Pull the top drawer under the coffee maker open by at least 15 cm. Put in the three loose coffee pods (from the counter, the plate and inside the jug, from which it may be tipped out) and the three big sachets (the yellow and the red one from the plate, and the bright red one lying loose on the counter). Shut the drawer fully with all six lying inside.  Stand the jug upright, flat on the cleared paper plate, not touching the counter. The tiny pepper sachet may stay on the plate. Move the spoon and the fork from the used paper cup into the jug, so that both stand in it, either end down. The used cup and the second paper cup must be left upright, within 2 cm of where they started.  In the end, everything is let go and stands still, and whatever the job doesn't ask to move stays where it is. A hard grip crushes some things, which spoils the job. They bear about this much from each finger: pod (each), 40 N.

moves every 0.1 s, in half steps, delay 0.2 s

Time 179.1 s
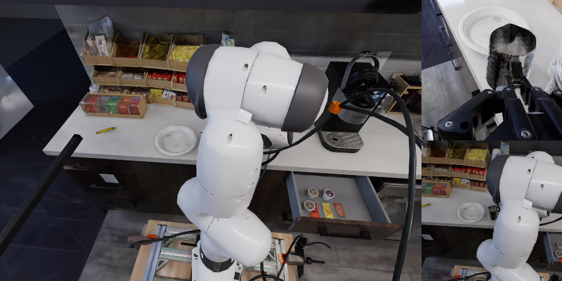C547 R510682413431558543551498586015e519548323

R419490514
R418492516499504502490
R417496521
R410498527499504502490
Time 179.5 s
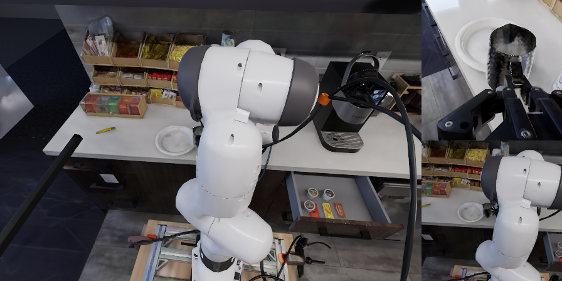C547 R498681418432556547555498583015e516548324

R421500522
R421506530500500502490
R419512539501502504490
R413518546503502503490
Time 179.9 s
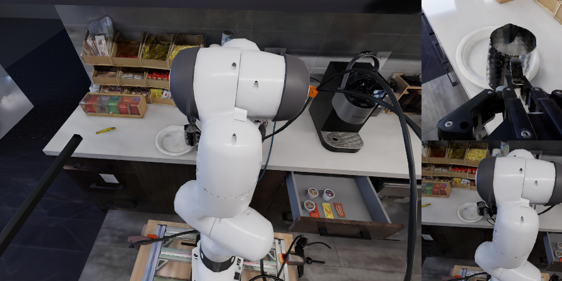C547 R487681421433556548558499581015e513548326

R425518537
R427530537503500503490
R435538537503502503490
R441540535e533534568
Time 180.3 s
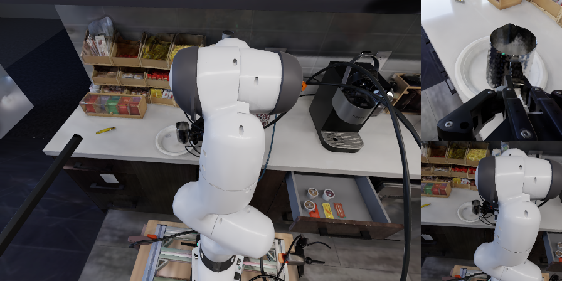C547 R476683426433555550560500580015e513550331

R453546528e538536569
R465544523
R479538522
R486532518
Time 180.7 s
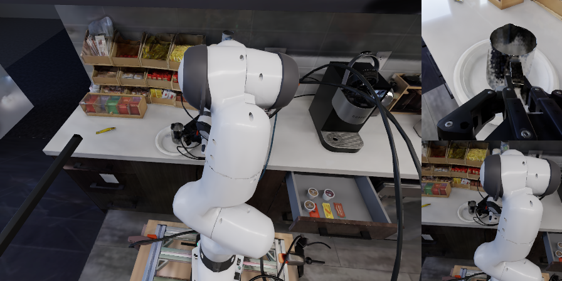C547 R469689430434554551562501579015e515553338

R489526515
R490520511
R492516510
R492514508
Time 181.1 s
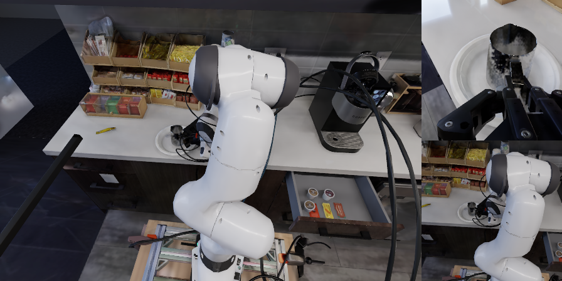C547 R468694431433554551562501579015e519557345

R494514508
R494512508
R496508507
R496502507
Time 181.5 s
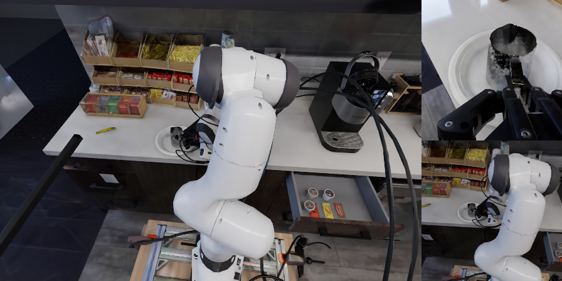C547 R467697431433554551562502579015e520559347

R495502505
R497502503
R497502503
hold
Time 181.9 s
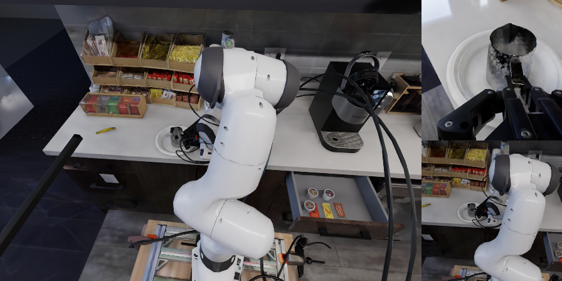C547 R467697432433554552561501579015e521560348

R498500500502500501525
R498500499500500502525
R498500499500500502524
R498498499500500502516
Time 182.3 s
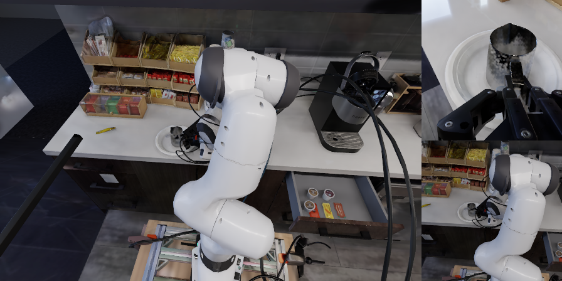C547 R467697432433553552561500579015e521560348

R498496500500500502508
R498494500
R498494500
R498496500
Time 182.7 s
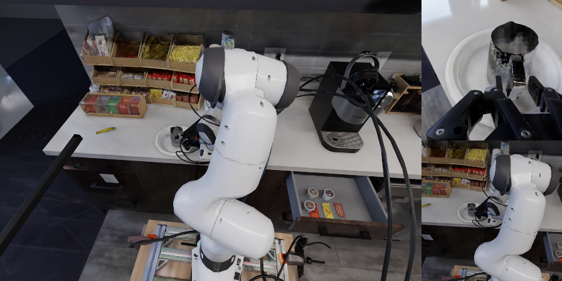C547 R467698432433553552561500579039e521560349

R498496499
hold
hold
hold
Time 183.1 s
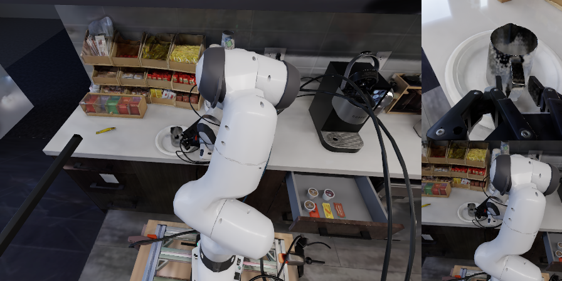C547 R467698432433553552561500579040e521560348

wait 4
R519484485
R538468472
R558444469494504491500
R572424468485506481500
R569408479474510471500
R564402490468512463500
R556402501465514457500
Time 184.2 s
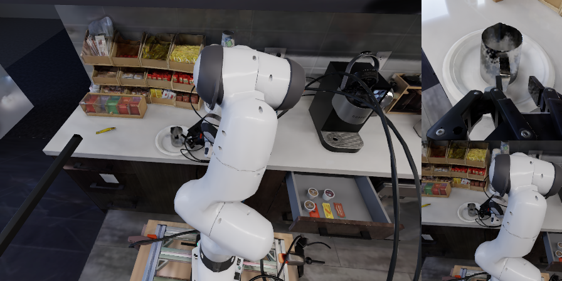C547 R475693431435556552563501578040e520556342

R553408505464518455500
R556416509467518457500
R545438505475516467500
R551440508478516468500
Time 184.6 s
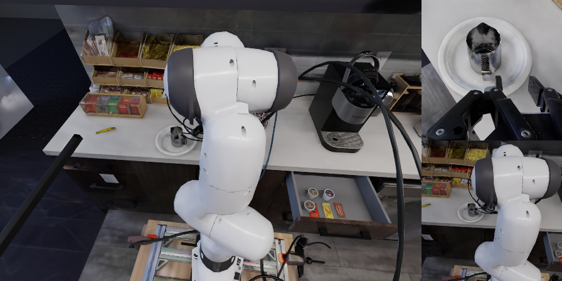C547 R483680433450575543567501574040e510549328

R542460504484514477500
R557460513481514474500
R571456521479516472500
R568458526479516474500
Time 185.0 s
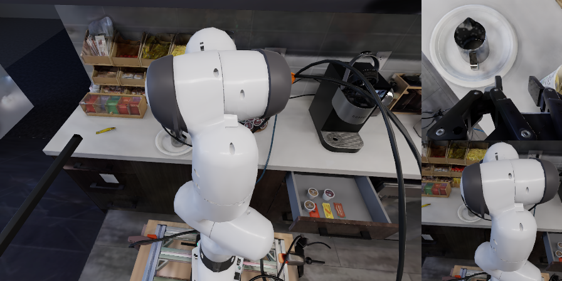C547 R489672435464586537571500571040e505546321

R571458536477516473495
R575462543472516470495
R554472536478514477500
R553478547478514477500
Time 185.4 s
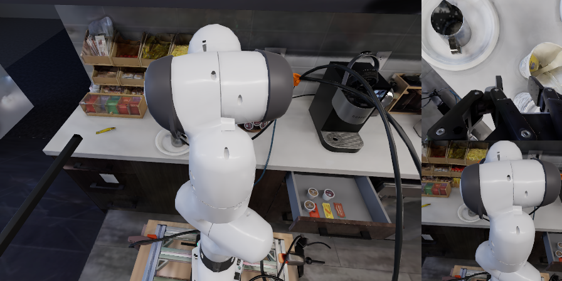C547 R500667437480594528575496566037e506546320

R551488549478514477500
R545492549481512480500
R541500550481512482500
R538506546484510485500
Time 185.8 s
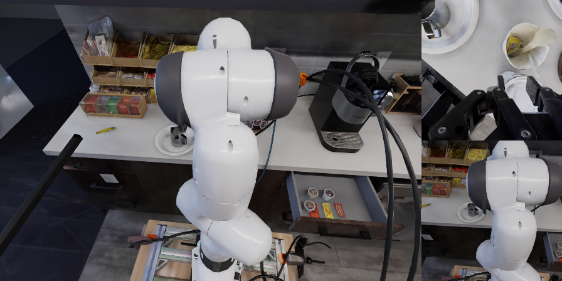C547 R509664440496598518578492562034e509547323

R536508545484510485500
R531510542486508487500
R519514536492506492500
R510516531495504495500
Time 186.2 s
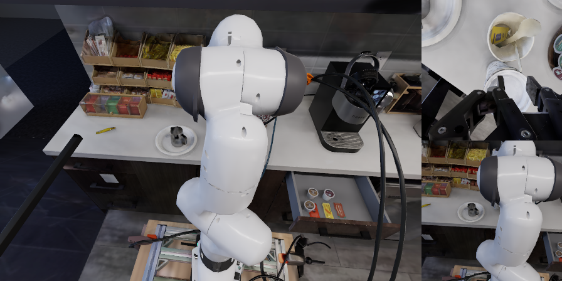C547 R515665444505599509580490559034e514549329

R504518526
R503518522
R503518522
R503516522
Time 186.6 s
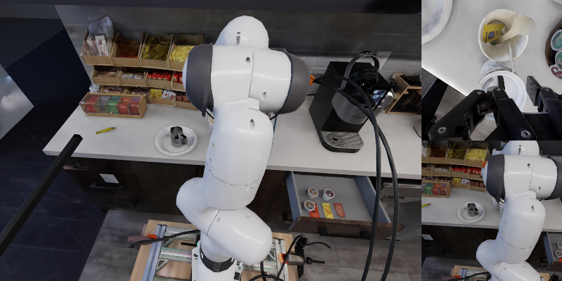C547 R517667446507600506581490558034e517551333

R501510520
R501506520
R499502521
R499500521
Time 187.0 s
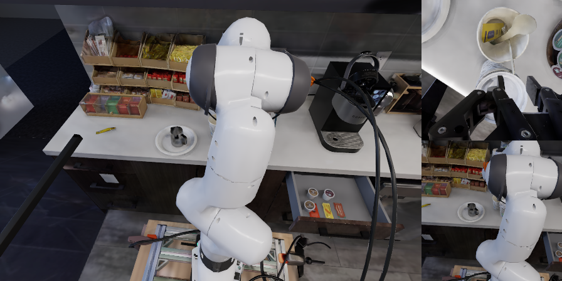C547 R518669446507600505581491558034e519552335

R499500521
R498500517
R499502511
R501502506
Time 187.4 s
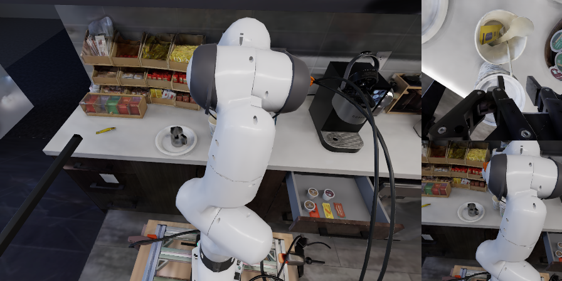C547 R518669448508600506581490558034e519552336

hold
hold
hold
R499498496
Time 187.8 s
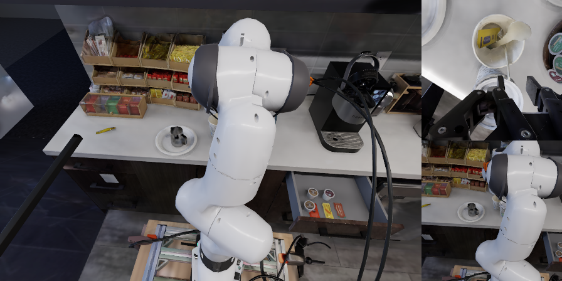C547 R518670449508599506581490558034e519553337

R499498496
R499498496
R499498496
R499498496
R499498496
R500498498
R500496498
R500496498
R500496498
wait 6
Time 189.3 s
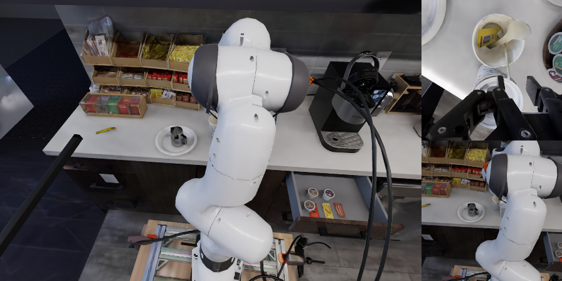C547 R518669449509599506581490558034e519553337

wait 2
R499522502
R495536505
R494544508
R497552511
R499552515
R502548516
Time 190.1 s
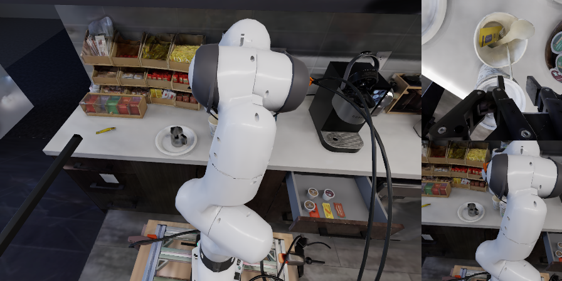C547 R517671448509599505581490558034e520553338

R502542516e500514525
R500534516e495510520
R499532515
R495530514505498503500
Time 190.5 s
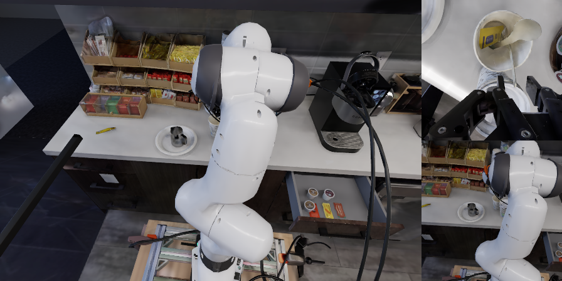C547 R518676448509600504581491558034e521555341

R497532513505498503500
R499530513505498503500
R499526511
R499520511e495506512
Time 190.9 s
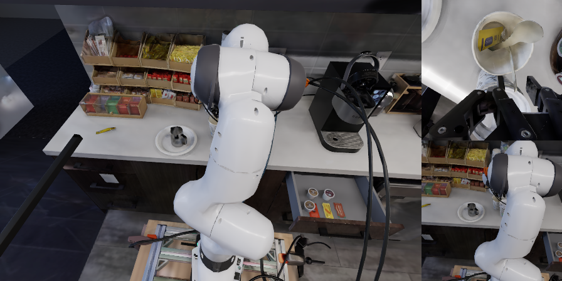C547 R518678449509599504581490558034e520556342

R499518511
R498516509
R496514509503498503465
R498512507503498503465
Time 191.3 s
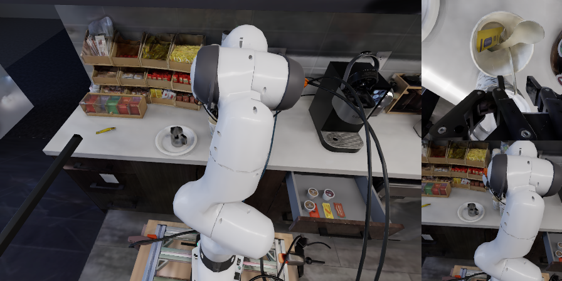C547 R518680449510599504581490558034e520556343

R499510504501498504468
R499506502501498504477
R498502500500498502486
R498500500500498500495
